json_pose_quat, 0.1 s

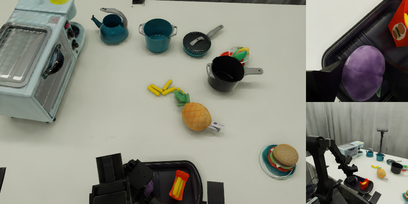R 269 81 34, 43 -15 -89, -39 -92 -3, 62. Camera 149 2 769, 47 15 -87, 30 -95 0
{"arm": {"position": [0.269, 0.081, 0.034], "rotation": [0.030, 0.953, -0.195, 0.231], "gripper": 0.062}}

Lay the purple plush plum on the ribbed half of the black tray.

{"arm": {"position": [0.269, 0.081, 0.032], "rotation": [0.030, 0.952, -0.196, 0.231], "gripper": 0.086}}
